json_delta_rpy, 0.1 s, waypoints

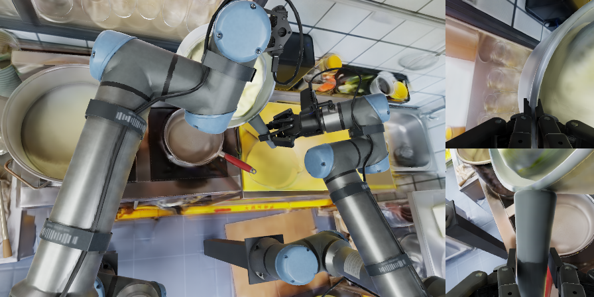R 391 -186 340, 1 70 -71, 87 -36 -33, 35. L 577 -35 531, 62 -28 -73, -78 -9 -62, 5. Camera 147 190 1036, 26 -32 -91, -9 -95 31

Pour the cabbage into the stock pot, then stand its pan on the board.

{"right": {"position": {"x": 3.4, "y": 16.0, "z": -1.5}, "rotation": {"roll": -0.2, "pitch": 0.3, "yaw": 0.6}, "grip": 0.00}, "left": {"position": {"x": 0.6, "y": 10.0, "z": 10.5}, "rotation": {"roll": 0.0, "pitch": -1.0, "yaw": -0.4}, "grip": 0.00}}
